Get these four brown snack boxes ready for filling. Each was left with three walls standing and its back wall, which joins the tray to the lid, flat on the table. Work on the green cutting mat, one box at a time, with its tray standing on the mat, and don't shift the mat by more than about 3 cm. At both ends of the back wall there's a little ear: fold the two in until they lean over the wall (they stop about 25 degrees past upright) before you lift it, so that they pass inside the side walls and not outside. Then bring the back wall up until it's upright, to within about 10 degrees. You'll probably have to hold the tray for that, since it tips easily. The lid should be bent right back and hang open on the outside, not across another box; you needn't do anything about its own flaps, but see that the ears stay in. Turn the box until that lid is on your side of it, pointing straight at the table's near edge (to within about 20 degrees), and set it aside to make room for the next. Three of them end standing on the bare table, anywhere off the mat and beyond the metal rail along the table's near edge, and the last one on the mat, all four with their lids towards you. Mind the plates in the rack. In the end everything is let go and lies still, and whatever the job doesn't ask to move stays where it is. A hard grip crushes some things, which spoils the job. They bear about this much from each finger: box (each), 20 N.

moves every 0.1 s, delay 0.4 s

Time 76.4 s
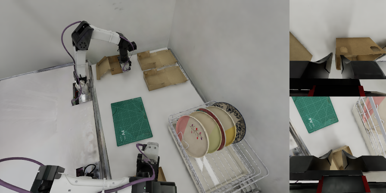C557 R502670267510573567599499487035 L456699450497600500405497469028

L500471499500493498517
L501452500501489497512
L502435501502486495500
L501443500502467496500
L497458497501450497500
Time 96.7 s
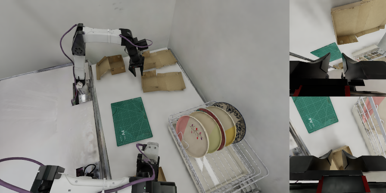C557 R502670267510573567599498487035 L490673400521598496598479496044

L498524514501493505500
L498523513501493505500
L498523514501493505500
L497522513501493505500
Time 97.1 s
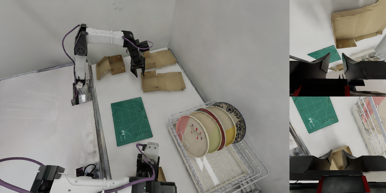C557 R502670267510573567599498487035 L492677402520598497598480501044

L496520512501494505500
L495517511501495504500
L495515510501495504500
L494515510501495504500
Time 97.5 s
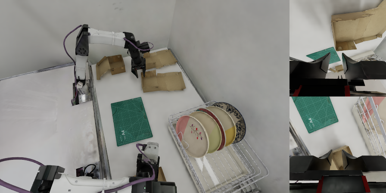C557 R502670267510573567599498487035 L493679403519598497598481503044

L494514510501495504500
L495513508501496504500
L497509505501498503500
L499504502
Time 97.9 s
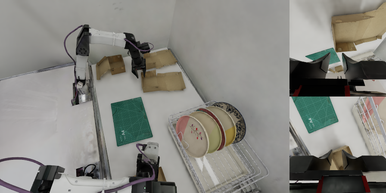C557 R502670267510573567599498487035 L493681404519598498598481505044

hold
hold
hold
hold
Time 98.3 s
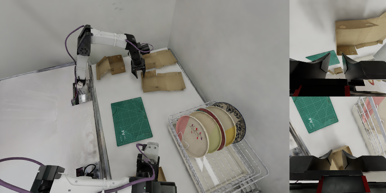C557 R502670267510573567599498487035 L491684406515599499599485508044

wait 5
L502511499
L503523499
L505532499500500500494
L507535499500500500494
L509530499500500499491
L510523499500500498489
L509518499500500497489
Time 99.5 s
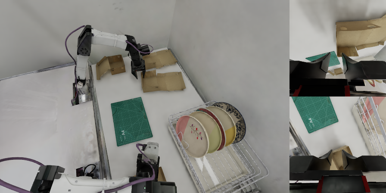C557 R502670267510573567599498487035 L491688406514599499599486508043

L508515499500499498489
L506513498500500498491
L505509498500500499489
L504506498500500499489
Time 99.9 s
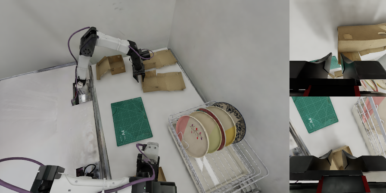C557 R502670267510573567599498487035 L492696406514599499599486508031

L503504498500500500490
L503504497500500500492
L502504497500500500494
L502503497500500500495
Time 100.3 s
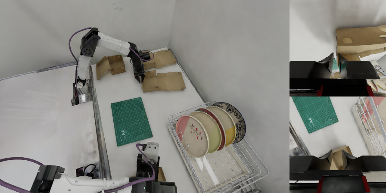C557 R502670267510573567599498487035 L493699407515599500598485508014

L501502497
L501502498
hold
L501501499500500500504
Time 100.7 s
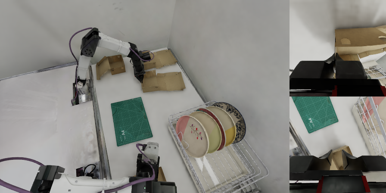C557 R502670267510573567599498487035 L493699407516599500598485508002

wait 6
L499495500
L498490500
L498490500
L498490500
L498490499
L498490499
L498490500
L499490501
L501491502
L502492501
L502493501
L503494501
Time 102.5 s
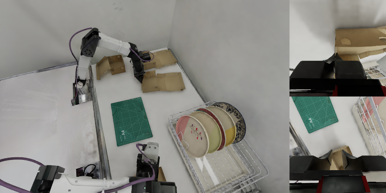C557 R502670267510573567599498487035 L492699406514599499599486509002

L503494501
L503494500
L502495500
L502496500
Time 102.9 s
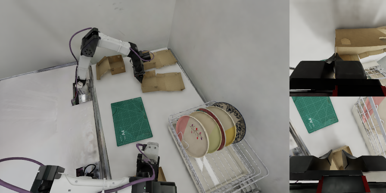C557 R502670267510573567599498487035 L492698406513599499599487509002

L501499501
L501501500
hold
hold
hold
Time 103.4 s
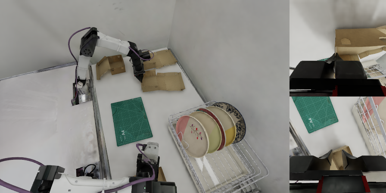C557 R502670267510573567599498487035 L493697406515599500598485509002

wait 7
L496489495500505500500
L493476490500510499500
L489461485500516499500
L487447482500520498500
L484439479499522497500
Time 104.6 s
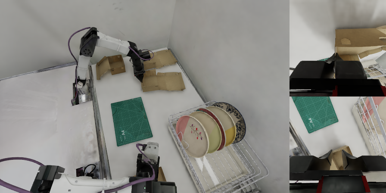C557 R502670267510573567599498487035 L493696406516599500598484508002

L480440477499523498500
L477448478498522501500
L476455478498521502500
L480472484498515503500
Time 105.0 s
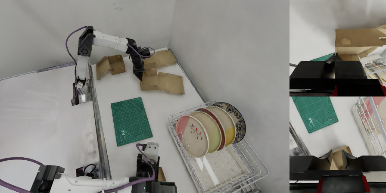C557 R502670267510573567599498487035 L493684403520598499598480493002

L482486489498509504500
L486494494498505504500
L491496496498503503500
L494496497
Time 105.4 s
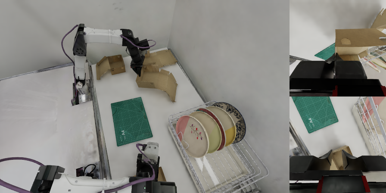C557 R502670267510573567599498487035 L490670398523597495594477474002

L495496497
L496498497
L497498498
L499499499
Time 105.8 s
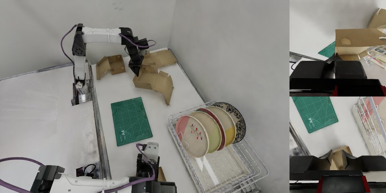C557 R502670267510573567599498487035 L487669396520598493593479470002

hold
hold
hold
hold
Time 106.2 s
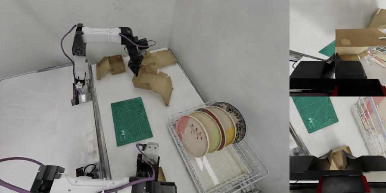C557 R502670267510573567599498487035 L486668396519598492593480469002

L489497491500504499500
L478494481500509498500
L475495479500511498500
L471496474499514498500
L471499472499515498500
L467504470499516500500
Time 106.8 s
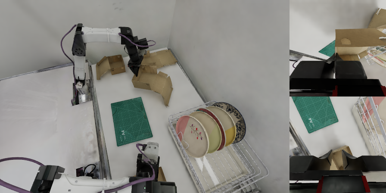C557 R502670267510573567599498487035 L485668395519598492593480469002

L476506478499512500500
L478503476499513499500
L477504474499514499500
L471505469499517500500
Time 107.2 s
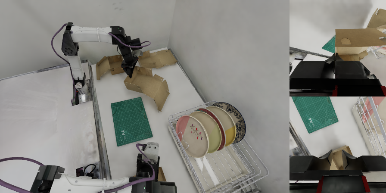C557 R502670267510573567599498487035 L474664386520597488587477456002

L473504462499519499500
L477503458498519499500
L480505460498518500500
L488508458498517501500
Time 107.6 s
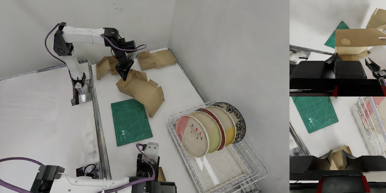C557 R502670267510573567599498487035 L466662379520597485579475444002

L495510457498516501500
L500510454498516501500
L510510454498515501500
L519511452498514500500
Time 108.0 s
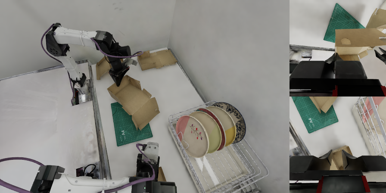C557 R502670267510573567599498487035 L460659365520596479565471430002

L525511453498513500500
L520512466499509500500
L520511466499509500500
L520511464499510500500
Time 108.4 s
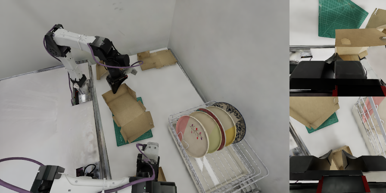C557 R502670267510573567599498487035 L458659352516595474552470420002

L520510463499510500500
L517514463499511502500
L513515466500510503500
L510515477500507503500
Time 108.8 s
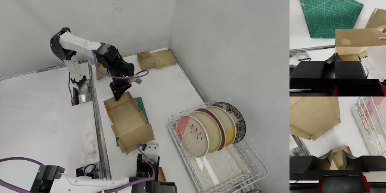C557 R502670267510573567599498487035 L464659342515595472544468416002

L506517487500504503500
R499502515500497500494 L502531499500502503500
R498504530500494500494 L503542505500500503500
R498504531500494501489 L504543506500500503500
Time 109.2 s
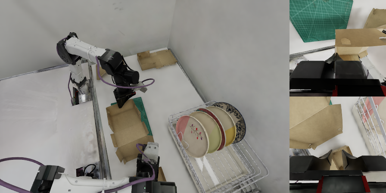C557 R502670267510573567599498487035 L469660330513594468534466412002

R498506536499493501489 L506535512
R498509536499494502489 L509526516
R499511539499494502489 L506527520499499498500
R499512543499493502489 L503524527501499498500
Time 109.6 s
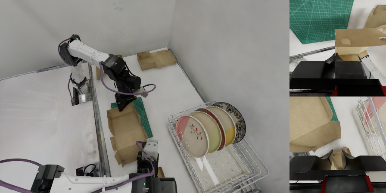C557 R502670271508573568600498492030 L467667330509595469533468411002

R501513542498493502491 L503521531502500498500
R503512541498493501494 L502521535
R504510543498493500500 L500520540505500500500
R508505545499493499500 L498520543507500501500
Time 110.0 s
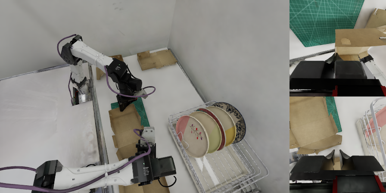C557 R500671286499572569600498503012 L467675336508595470535469411002

R509502545499493497500 L497518544509501502500
R509503547499493497500 L493523545511501504500
R507504546499493498500 L490526545514500506500
R507504546499493498500 L488530544515500508500
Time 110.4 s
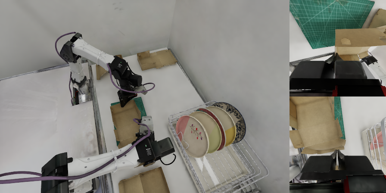C557 R498675299489573568599501514003 L467679346508596472535471411002

R507506546499493498500 L487531539514500508500
R506508546499493498500 L488532536513500507500
R505509545499494498500 L487535532513500507500
R505515539500496498500 L489534525511500506500
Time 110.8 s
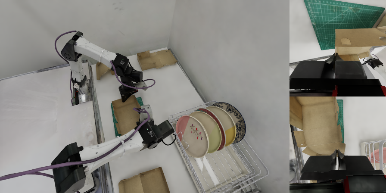C557 R498677313482573566597501524003 L466683357506598480535479409002

R505518532 L492532519509500505500
R506519525 L495530516507499505500
R507516521500501497500 L496529514507499505500
R507512517500501497500 L496527513506499505500
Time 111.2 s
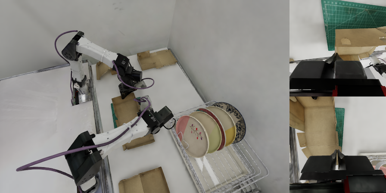C557 R498680326476573564594502533003 L464687364503599488535488407002

R506512514499501497500 L496527511506499505500
R506511512499502497500 L495526509505499504500
R505510512 L496526508505499504500
R505510511 L495526508505499504500
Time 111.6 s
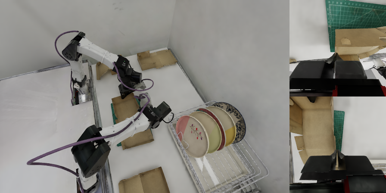C557 R498685332476573564594501534003 L464690365502600491534491407002

R504511510 L496525507504499504500
R503513509 L495526506504499504500
R503513508 L495525506504499504500
R502511507 L494524506504499505500
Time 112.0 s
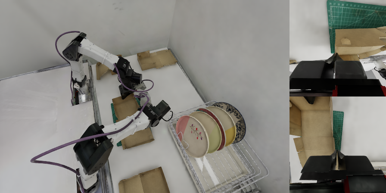C557 R498687334477573564594500534003 L464692366503600492534492406002

R502509504 L494522506504499505500
R502507503 L493521506504499505500
R502507502 L493520506504499505500
R501507502 L493520506504499505500
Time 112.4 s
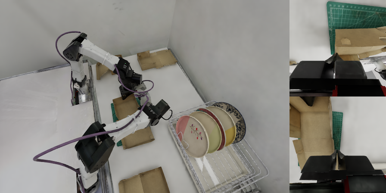C557 R498689336477573564594499534003 L464693366504600492534492406002

R501507502 L494517505504499504500
R501507502 L495511505503499503500
R501505501 L496504504503499502500
R501502500 L497501503
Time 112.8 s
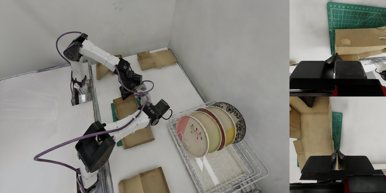C557 R499689336478573565594499534003 L464696366502600493534493406002

L497501503
L497501503
L497501503
L497501503
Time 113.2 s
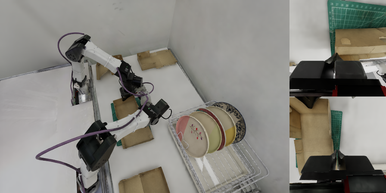C557 R499691337479574564594499533003 L464698367501600494535494406002

L497501502
L498501502
L499501502
L499501502
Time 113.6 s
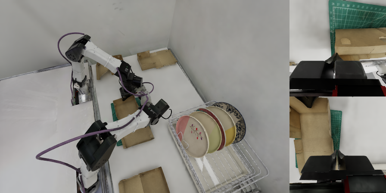C557 R499691337479574564595499533003 L463698367500600495536495407002

L499501502
L499501502
L499501502
L499501502
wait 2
L499501501
R508502510501499500500 L499501502
R517505521501498499500
R515518524 L499501502
R507529523501498500500 L499501502
R495530514
R493525512 L499501502
R489511499 L499501502
R485498489502500499500
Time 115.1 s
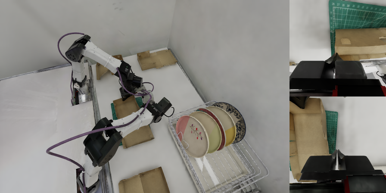C557 R503696341478574563594500533003 L463698367501600495536495407002

R480493484
R479483486504501497500 L499501502
R480480492504501496500 L499501501
R481485497504500496500
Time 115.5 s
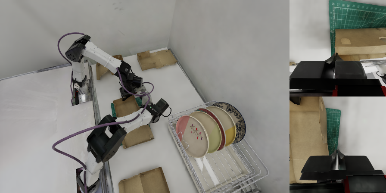C557 R499703341476575562594501535003 L463698367501600495536495407002

R491476500503501497500
R499466500
R502466500
R489467496
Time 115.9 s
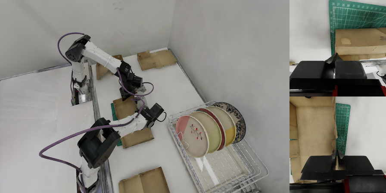C557 R493701337478574564594498535003 L463698367500600496535496407002

R475470492
R468475489
R459482487501500500500
R460489488
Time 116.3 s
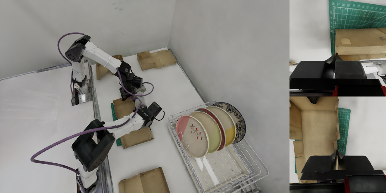C557 R492696337478574563594498535003 L463698367500600496535496406002

R459496486
R473495492
R475492494503502497500
R475492495504503497500
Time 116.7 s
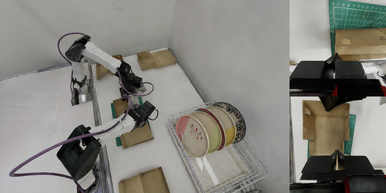C557 R479691333476574563593499536003 L463698367500600496535496406002

R465495490503503498500
R474493494503502498500
R475492496503503497500
R475494495503504497500
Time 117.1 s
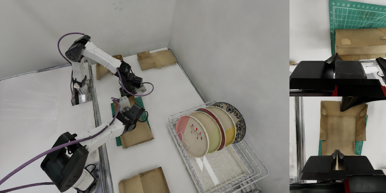C557 R468692329475574563593501536003 L463698367500600496535496406002

R464498490502503498500
R474496493502503498500
R486508501503504498500
R494523506501505499500
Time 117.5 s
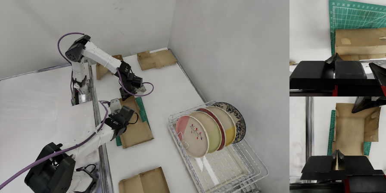C557 R457692325475574563593500537003 L463698367500600496535496406002

R497526506500504499500
R501526509500503499500
R508521513503503498500
R522508513504503497500
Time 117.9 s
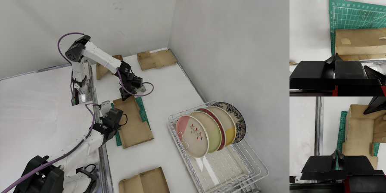C557 R449693323475573563593500537003 L463698367500600496535496406002

R532497509504503497500
R539489509504502497500
R541485513505500497500
R533489515504497498500
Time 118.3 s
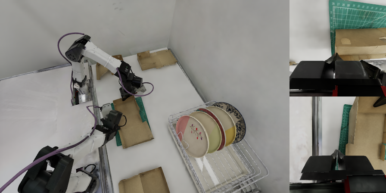C557 R448702324475575561593502536003 L463698367500600496535496406002

R526496512502497499500
R513488507502496498500
R509477505504498495500
R511467499504499493500
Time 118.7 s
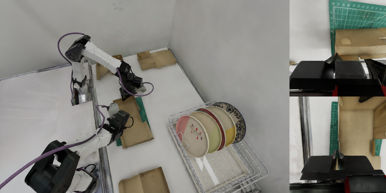C557 R458700325479574564595500532002 L463698367500600496535496406002

R512458495504501494500
R514464481501501494540
R514477468496501495540
R510491461493500496540
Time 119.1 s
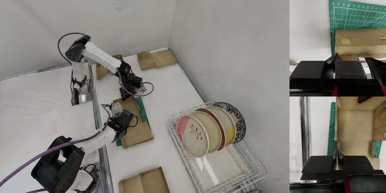C557 R459699325474574562594503535002 L463698367500600496535496406002

R508505462491499497516
R507513466491498497511
R507518470491499497500
R505519472492499498500
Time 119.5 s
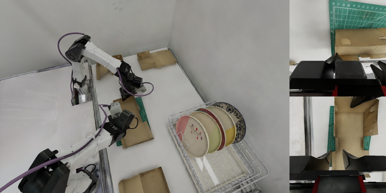C557 R463690319479574563594499533044 L463698367500600496535496406002

R504515480494499498500
R503514487496499499500
R503514492497499499500
R502516493497499499500
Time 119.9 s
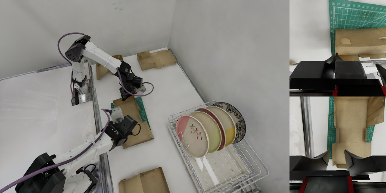C557 R464693312480578559594499533054 L463698367500600496535496406002

R503516495
R505515497
R506513499
R507513499
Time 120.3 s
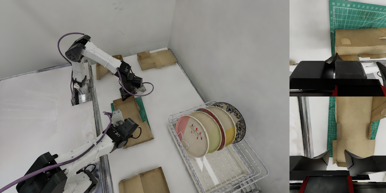C557 R464696309479580556594500535054 L463698367500600496535496406002

R506510498
R506508498
R505505498
R505505498
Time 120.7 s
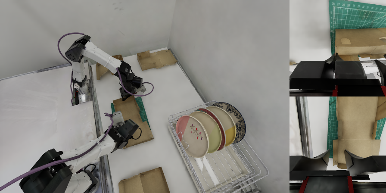C557 R464699308479581555594501535054 L463698367500600496535496406002

R504505497
R504505497
R503504497
R502502498
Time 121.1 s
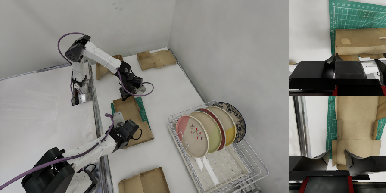C557 R465700309479580556594500535054 L463698367500600496535496406002

hold
hold
hold
hold
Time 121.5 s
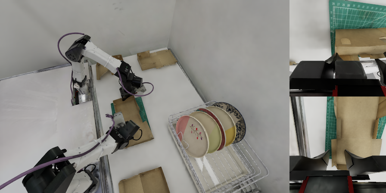C557 R466701308480581555594500535054 L463698367500600496535496406002

R499500500500497500460
R499500500499493500460
R498500500499490500461
R498499500499489500488
